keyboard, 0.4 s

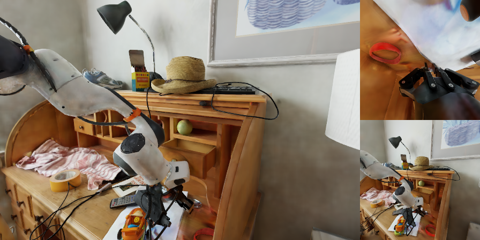R 28 431 557, 44 83 35, -63 1 77, 22. Camera 454, 0 20 98, 100 0 0

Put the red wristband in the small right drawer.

> a1 r26 s35 k1 e1 j1 z6
